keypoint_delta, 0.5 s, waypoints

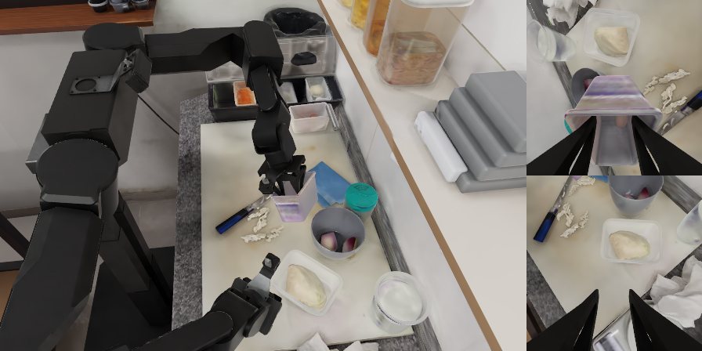R 3 756 298, 30 81 50, 85 1 -53, 38. L 69 716 543, 32 90 -31, -87 40 28, 46. Camera 922, 0 77 64, 100 0 0

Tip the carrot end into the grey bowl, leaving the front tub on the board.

R500500500504500497496500502 L521505484493502484523478480
